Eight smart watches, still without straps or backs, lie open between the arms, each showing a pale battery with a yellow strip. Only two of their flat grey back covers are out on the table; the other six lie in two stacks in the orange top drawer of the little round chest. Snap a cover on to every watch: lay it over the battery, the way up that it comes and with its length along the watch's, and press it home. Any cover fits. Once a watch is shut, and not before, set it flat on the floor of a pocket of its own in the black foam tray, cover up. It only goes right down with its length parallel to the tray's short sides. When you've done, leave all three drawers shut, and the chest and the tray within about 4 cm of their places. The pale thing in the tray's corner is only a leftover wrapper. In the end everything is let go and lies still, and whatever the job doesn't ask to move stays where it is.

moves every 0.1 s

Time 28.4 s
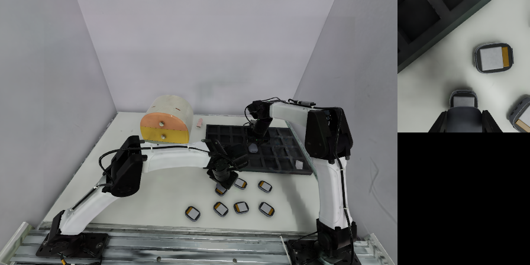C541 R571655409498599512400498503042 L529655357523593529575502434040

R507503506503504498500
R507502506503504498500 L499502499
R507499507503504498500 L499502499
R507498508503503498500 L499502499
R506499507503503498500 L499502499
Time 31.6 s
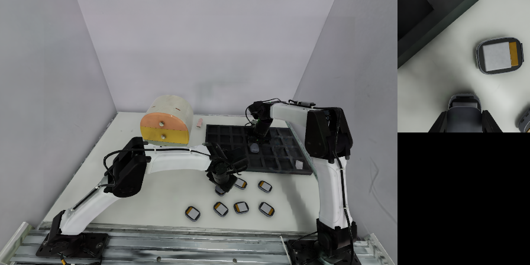C541 R573656411501599514400500506042 L528660357522593528573504432040

R500515502 L505508501499502498500
R500514503 L505505502499501497500
R499512503 L504506501
R499510503 L501510500498501499500
R499509503 L499511499498501500500
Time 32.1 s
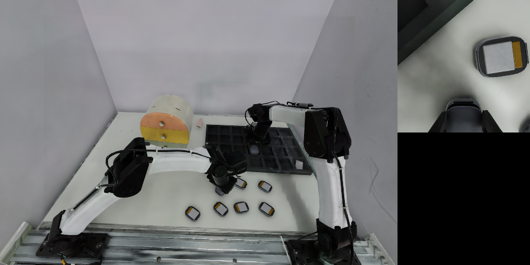C541 R574659410501599513400500506042 L529663357523593529573503431040

R499509503 L494517497497501503500
R499509504 L491520495496501505500
R499509503 L490522494495501505500
R499509503 L487525493495501507500
R499507502 L485528492494501508500
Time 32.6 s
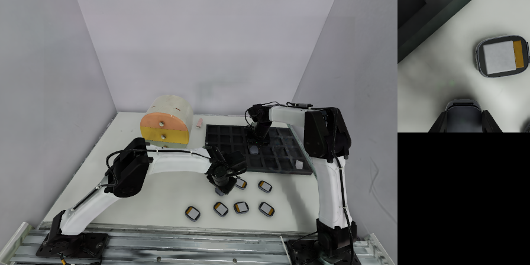C541 R573660411501599514400500506042 L529663357523593529573503431040

R499507502 L483530491494501508500
R499506501 L482532490493501509500
R500504501 L480534490493501510500
L478536489492501511500
R500498500 L477538488492501512500
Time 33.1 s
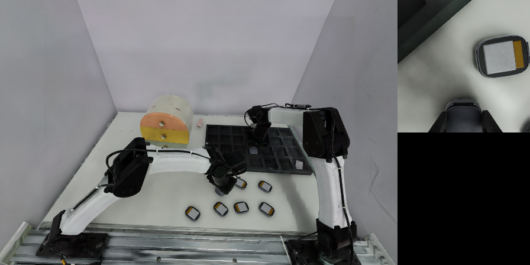C541 R573662411501599514400500506042 L529663357523593529573503431040

R500498500 L477538488492501512500
R500498500 L477538488492501512500
R500498500 L478538488492501511500
R500498500 L478537488492501511500
R500498500 L478537488492501511500
R500498500 L478538488492501512500
R500498500 L478538488492501512500
R500498500 L478537488492501512500
R500498500 L479537488492501511500
R500498500 L479537488492501511500
R500498500 L479537489492501511500
R500498500 L478537489492501511500
R500498500 L478537489492501511500
R500498500 L478537489492501511500
R500498500 L478537489492501511500
R500498500 L478537489492501511500
R500498500 L478537489492501512500
L478538489492501512500
L478537489492501512500
L478537489492501511500
L478537489492501511500
L478537489492501511500
L478537489492501511500
L478537489492501512500
L478537489492501512500
R500498500501500500514 L485524493495500507500
R500498500501500500512 L493511497497500503500
R500499500500500500509 L500500500499500499500
R499498501 L498500499498500500525
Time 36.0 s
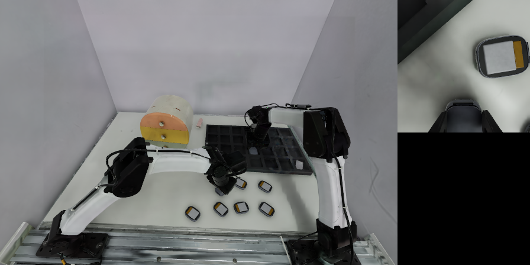C541 R574662411501599514400500506049 L529663357523593529573503431043

R499498501 L498501499498500500525
R499493501 L498495499498500500518
R500489501 L499487499
R500479501 L500474499
R499469502 L501461500
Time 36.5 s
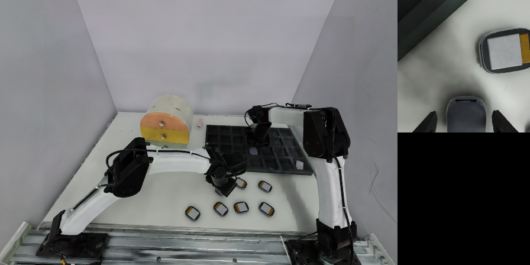C541 R574661410501599512400500506049 L528663356521594528572504431064

R491468494502503501500 L493451505501497495500
R484471487503507501500 L483449510504495493500
R479479477501509500500 L470452513505492493500
R475496468498511499513 L468446520508490489500
R473508464496512498513 L472442527511488485500
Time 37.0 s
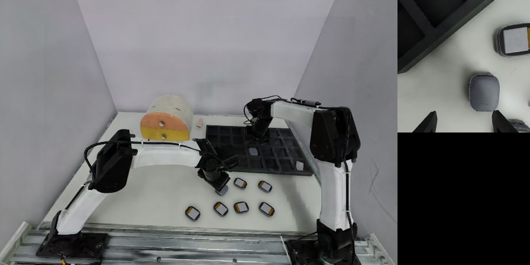C541 R568650405499599516401497512061 L518654358519593531575506435064

R476513463496514497509 L472446528513487484500
R477509467498515497500 L472449528513487485500
R477505470500516498500 L472451527514487485500
R477503471501516498500 L472451527514487485500
R477504471501516498500 L470451528514487486500
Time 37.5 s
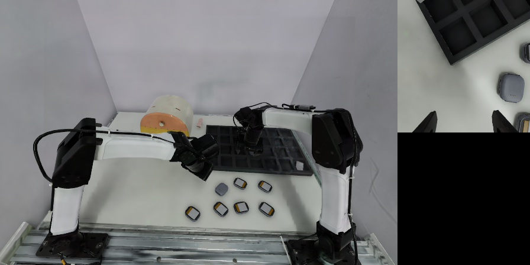C541 R558652392501599512403498525066 L504644364523586545583507445064

R477505471501516497500 L470450528514487486500
R477506471501516497500 L469451528514487486500
R478506470501516497500 L467452526515487487500
R479506469501517497500 L466453525515487488500
R480506469501517497500 L467453525515487488500
